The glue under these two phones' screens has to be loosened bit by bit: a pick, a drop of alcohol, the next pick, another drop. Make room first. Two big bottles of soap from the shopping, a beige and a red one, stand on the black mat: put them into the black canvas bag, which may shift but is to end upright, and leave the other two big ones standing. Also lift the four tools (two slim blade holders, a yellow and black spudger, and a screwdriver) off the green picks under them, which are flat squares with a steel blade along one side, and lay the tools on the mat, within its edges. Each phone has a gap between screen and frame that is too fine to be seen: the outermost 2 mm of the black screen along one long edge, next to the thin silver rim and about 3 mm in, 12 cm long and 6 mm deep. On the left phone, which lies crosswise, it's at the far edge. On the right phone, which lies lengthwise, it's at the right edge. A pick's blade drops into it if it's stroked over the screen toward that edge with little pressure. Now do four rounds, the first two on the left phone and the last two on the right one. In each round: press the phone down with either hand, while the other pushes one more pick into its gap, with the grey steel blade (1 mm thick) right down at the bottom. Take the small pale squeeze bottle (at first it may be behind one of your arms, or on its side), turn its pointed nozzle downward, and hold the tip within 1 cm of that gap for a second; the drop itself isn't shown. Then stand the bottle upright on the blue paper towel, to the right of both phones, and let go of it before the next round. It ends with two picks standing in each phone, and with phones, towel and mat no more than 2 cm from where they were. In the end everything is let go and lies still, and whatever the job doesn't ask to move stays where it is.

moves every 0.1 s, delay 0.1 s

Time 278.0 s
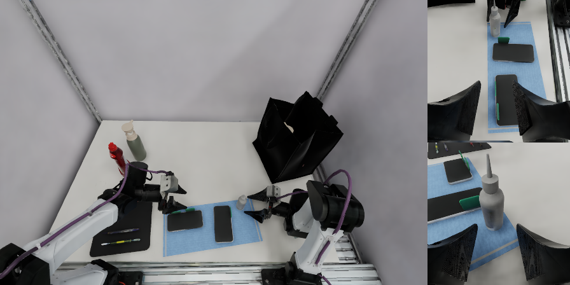C551 R530701330404506528528502596064 L473675322593534511511500401049

R490505505
R493504509502502497500
R493504510502502497500
R493504510502502497500
R494504510502503497500
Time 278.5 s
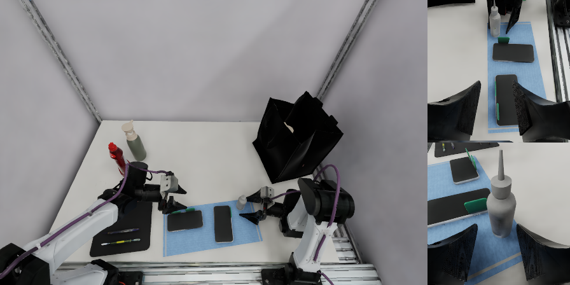C551 R525703328403507523524503597064 L473675322593534511511500401049

R494505510501503497500
R494505510502503497500
R497503510502503498500
R499503509502503498500
R501501508501504498500
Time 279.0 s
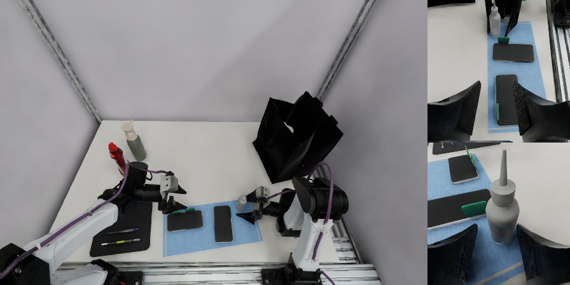C551 R522705329403508523523502597064 L473675322593534511511500401049

R502500508502503498500
R502500508502503499500
R502500507502503499500
R501500506501503499500
R501500504
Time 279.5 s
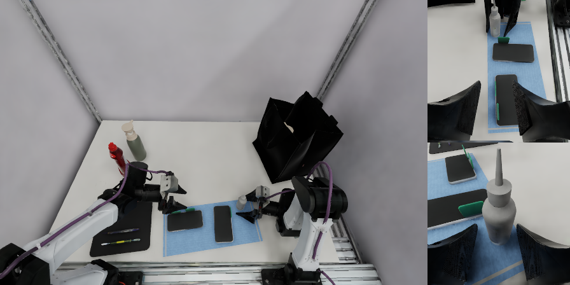C551 R522705330403509524524501597064 L473675322593534511511500401049

R501500502
R500500501
hold
hold
hold
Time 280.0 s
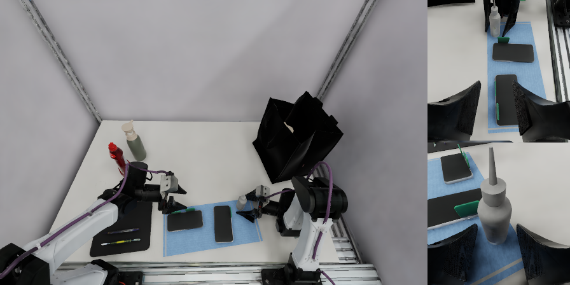C551 R522705331404509526526501596064 L473675322593534511511499401049

hold
R500500499500499500460
R500500500501499500460
R500500500501499500460
R500500499500499500468
R500500498500499500468
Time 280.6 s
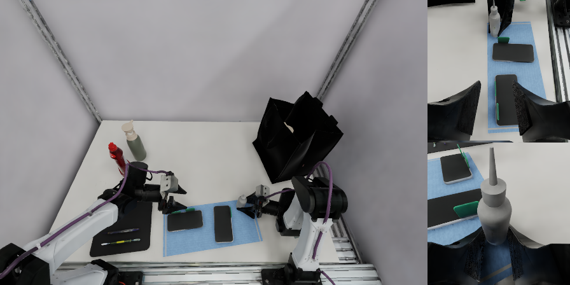C551 R522705331404509526526501596033 L473675322593534511511499401049

R500500498500499500468
R500490499
R500481500
R501473500497501500490
R501469499495502501490
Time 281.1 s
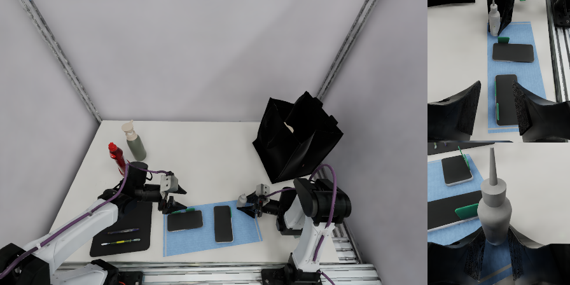C551 R522702331404509526526500597033 L473675322593534511511499401049

R502475496488503501490
R503481494482505502490
R504485492478506502490
R504487493476508502490
R504488492473509502490
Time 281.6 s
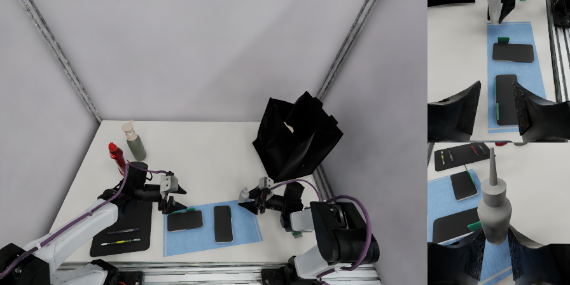C551 R522690330404510527528507596033 L473675322593534511511499401049

R503489492472510502490
R501490491469511502490
R499492489468511502490
R496494489466511501490
R494494488465510501490
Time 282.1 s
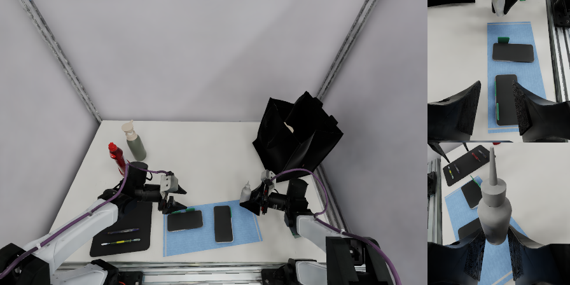C551 R523683327407517532536532588033 L473675322593534511511499401049

R493495489465511500490
R492496489465511500490
R492497488465512499490
R492497489466512499490
R492496489467512498490
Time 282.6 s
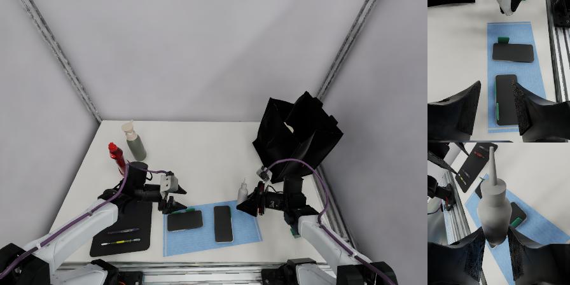C551 R519680322410531531544560567033 L473675322593534511511499401049

R492495489468512498490
R491494489468512498490
R492494489468512499490
R492494489468512499490
R492494488469512499490
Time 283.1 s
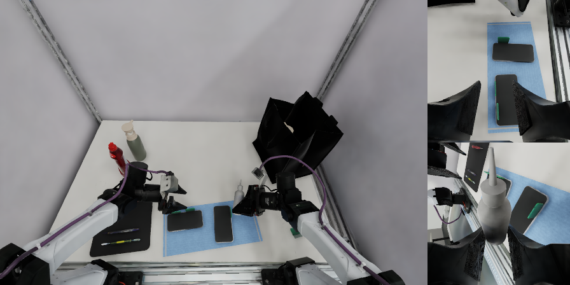C551 R515678316414544526551578537033 L473675322593534511511499401049

R491493488469511498490
R490493488470511498490
R491493489470511498490
R491496489469512498490
R491497488468512497490
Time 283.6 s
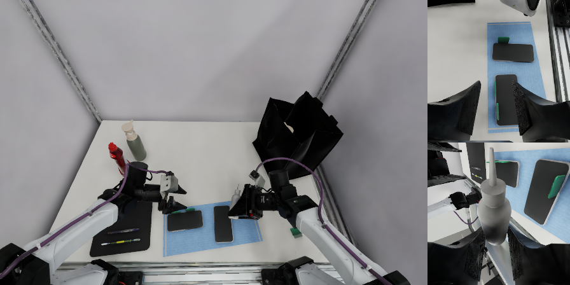C551 R511675310418554517556583504033 L473675322593534511511499401049

R490497488468512497490
R489495488469511497490
R490495488469511497490
R490496488469511497490
R490496487469511497490
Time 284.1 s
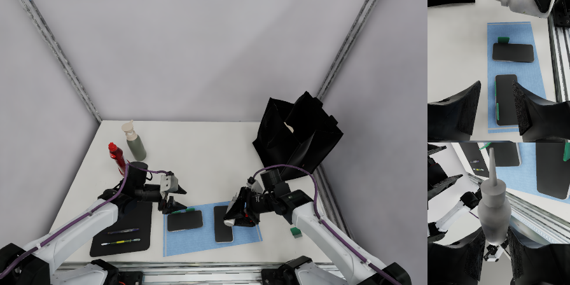C551 R508673304421562505558576470033 L473675322593534511511499401049

R490496487468511497490
R490495487468511497490
R490496488468511497490
R489496487468510498490
R488497486468510498490
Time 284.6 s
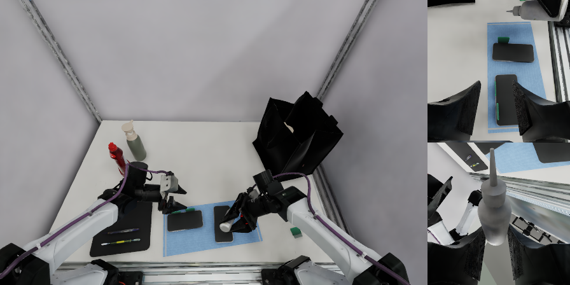C551 R505673299425566491557557440033 L473675322593534511511499401049

R488497486468510499490
R487499487468510499490
R488503488468510499490
R488511487466509499490
R489517486466509498490
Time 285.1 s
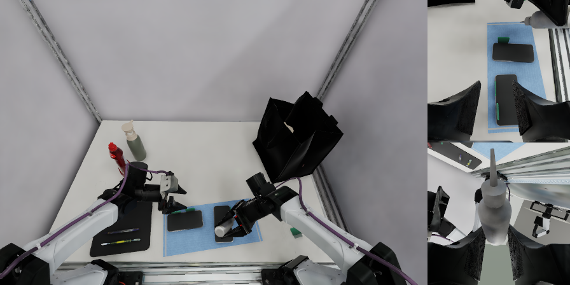C551 R501673294426564478551532420033 L473675322593534511511499401049

R492516488473507499490
R494515491481505500490
R495513495487504501490
R496515495489503501490
R497515495489503501490
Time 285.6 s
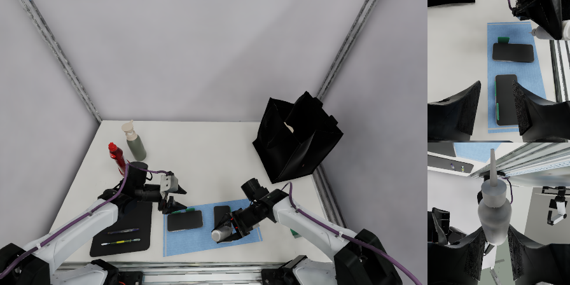C551 R499678291427560468546510412033 L473675322593534511511499401049

R498513495491502501490
R498511495491502502490
R498511495492501502490
R498512494491501501490
R498510494492501501490
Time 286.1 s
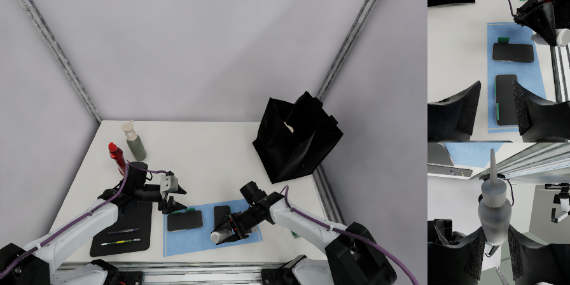C551 R498682291426559466544504410033 L473675322593534511511499401049

R499507494494501501490
R499504494495501502490
R500503495495501502490
R500502495495500502490
R500502495495500501490
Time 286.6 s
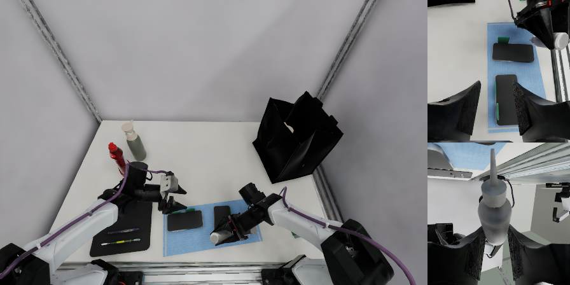C551 R498684291426558466544503410033 L473675322593534511511499401049

R500502495495500501490
R500502496496500500490
R500501498
hold
hold
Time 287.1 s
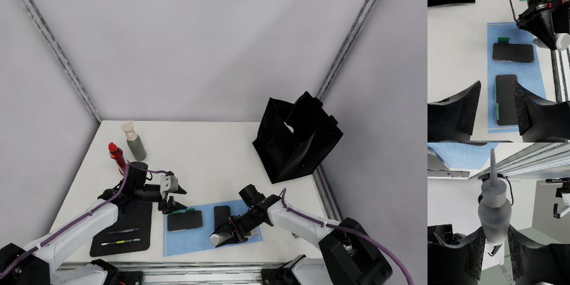C551 R498684289426556463544499410033 L473675322593534511511499401049

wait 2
R500503500
R500507500
R500509501
R500508500
R501508500
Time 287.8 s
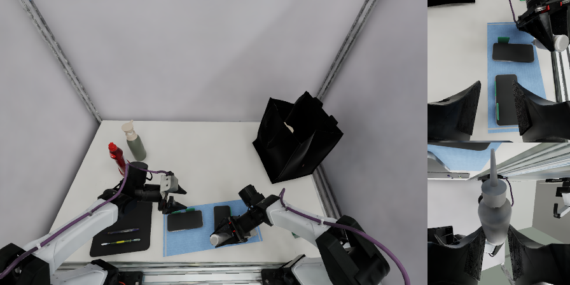C551 R498686290426556463544498410033 L473675322593534511511499401049

R501509500
R501511500
R501509500
R500505501
hold
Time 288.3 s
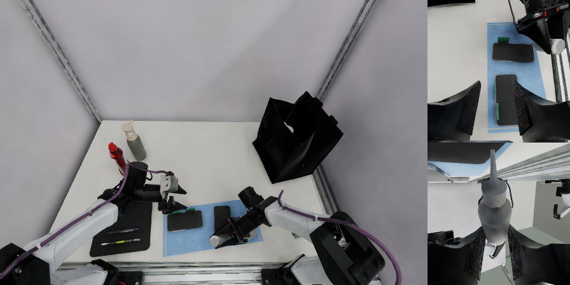C551 R498689289426556462544497410034 L473675322593534511511499401049

hold
hold
hold
hold
hold
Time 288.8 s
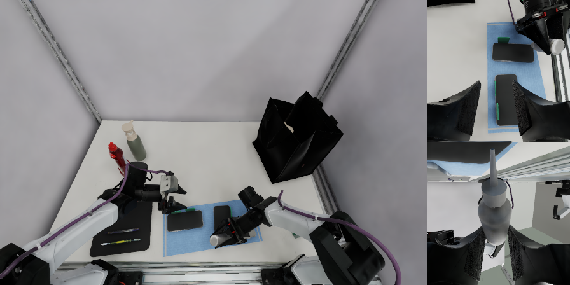C551 R498689290426556463544499410034 L473675322593534511511499401049

hold
hold
hold
hold
hold
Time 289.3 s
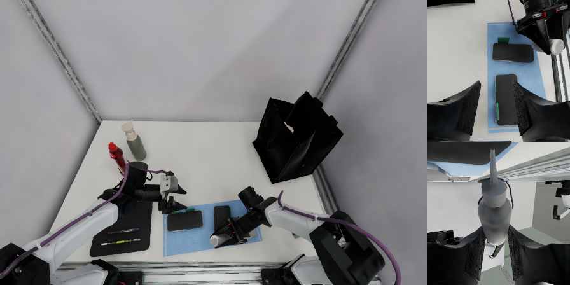C551 R498689290426556463544499410034 L473675322593534511511499401049

hold
hold
hold
hold
R503501502
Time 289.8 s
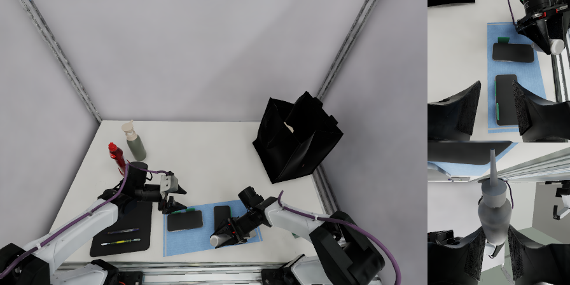C551 R498689290426556463544499410034 L473675322593534511511499401049

R504501504
R504501504
R503500502
R502498502
R502498502
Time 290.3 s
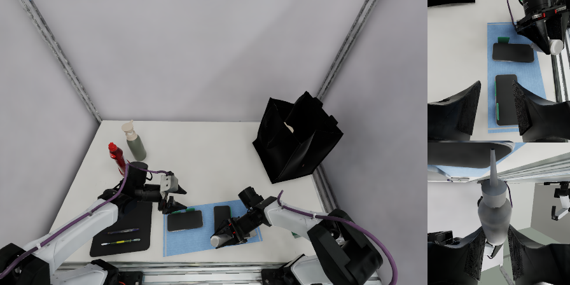C551 R498690289426556463545499411034 L473675322593534511511499401049

R501498502
R501498502
R501498503
R500498502
R500498502
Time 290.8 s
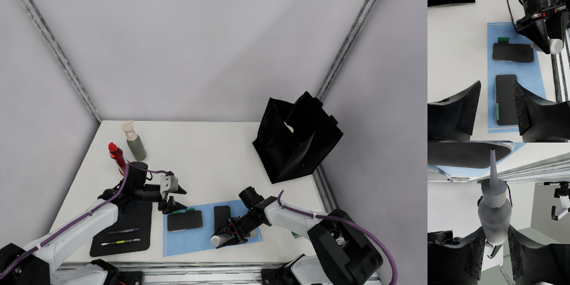C551 R499690290426556463545499410034 L473675322593534511511499401049

R499498502
R499498502
R498498503
R499499502
hold
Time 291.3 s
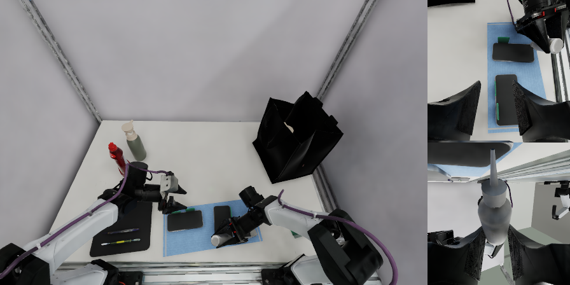C551 R499689290426556463544499410034 L473675322593534511511499401049

hold
hold
hold
hold
hold
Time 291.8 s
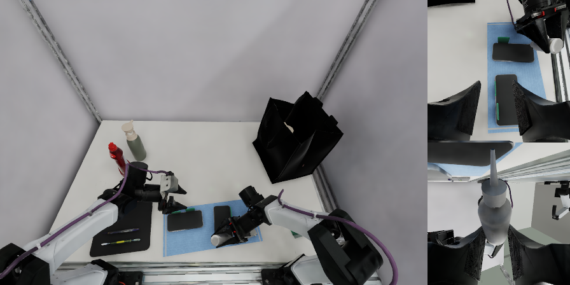C551 R498689290426556463544499410034 L473675322593534511511499401049

hold
hold
hold
hold
hold
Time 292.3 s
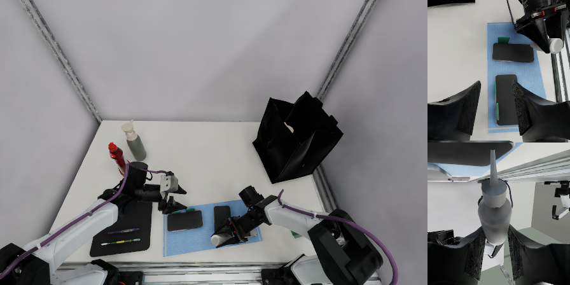C551 R498689290426556463544499410034 L473675322593534511511499401049

hold
hold
R500487500
R500473501
R501456504506499501490
R502444506512498502490
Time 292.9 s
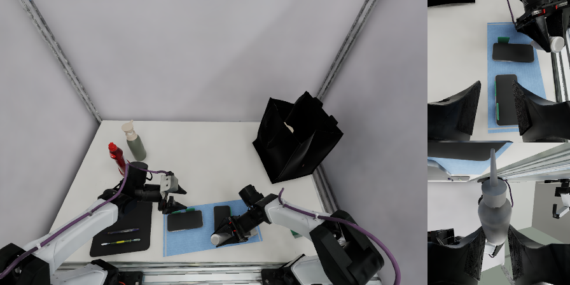C551 R498686291426556462544499410034 L473675322593534511511499401049

R506450506517496502490
R509463506520495501490
R512478506522493499490
R512486507524493499490
R512488508527492500490
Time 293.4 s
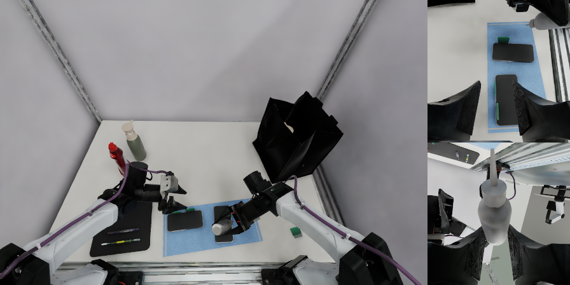C551 R499670295425560472548520415034 L473675322593534511511499401049

R511489510529492501490
R511492511530491501490
R510494513531491501490
R510497515531491501490
R510499516532491502490
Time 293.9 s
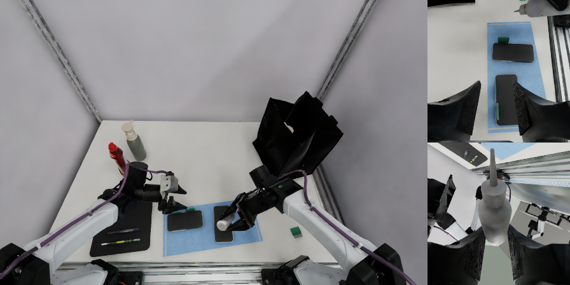C551 R503667299426565483555544429034 L473675322593534511511499401049

R509500518534491503490
R508501520535491503490
R508503520536491503490
R509508520535491502490
R509511519534491502490
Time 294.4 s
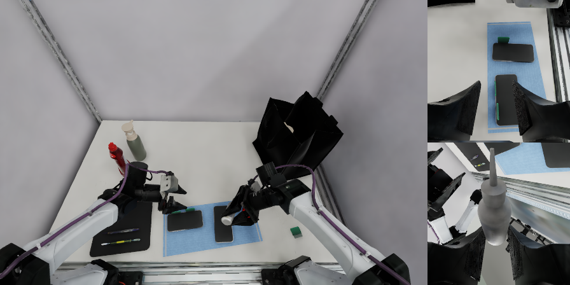C551 R506668304424565497558566452034 L473675322593534511511499401049

R509511520534491502490
R509509520535490502490
R509508520536490502490
R508507520536490502490
R508507520536490502490
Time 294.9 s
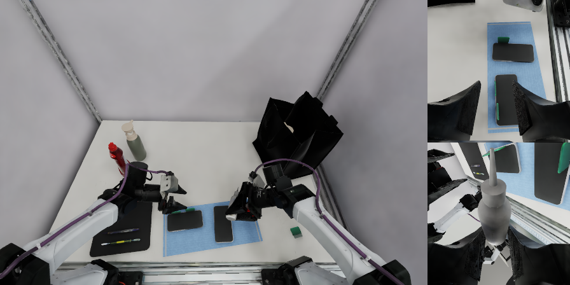C551 R510672309422562510560578481034 L473675322593534511511499401049

R508506521536490502490
R507505521537490503490
R507504520537489503490
R506502519537488503490
R506501519537488503490
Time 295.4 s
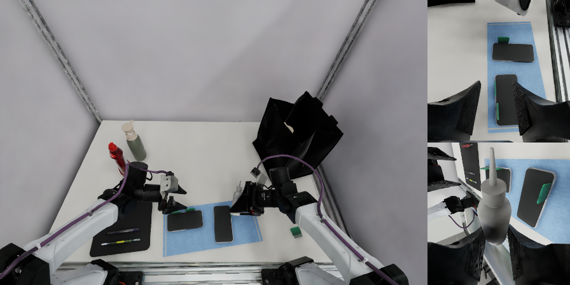C551 R514677315420556522559580512034 L473675322593534511511499401049

R505501519538488503490
R506502517538488503490
R506501517538488503490
R506501517538488503490
R506501517538488503490
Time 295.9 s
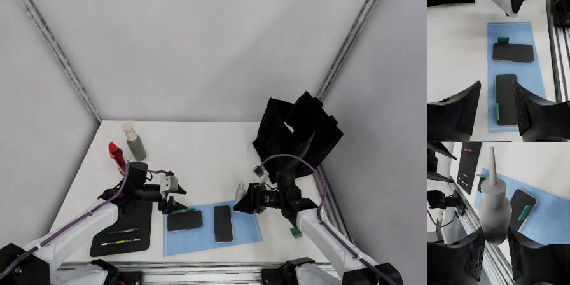C551 R518681321416545531554572543034 L473675322593534511511499401049

R506504516538488502490
R506504516538488502490
R506504516538487501490
R507504516539487501490
R507505515538488500490
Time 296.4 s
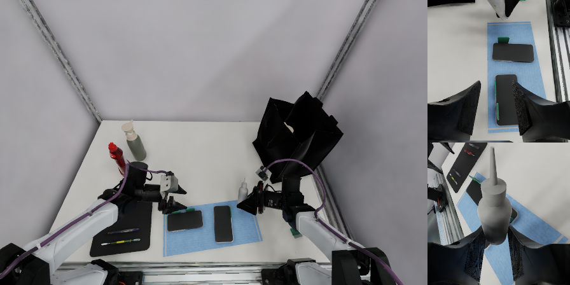C551 R521686326412532534547555569034 L473675322593534511511499401049

R507507513538488500490
R506507512537488500490
R506507511537488500490
R505509509535489499490
R505509507534490499490
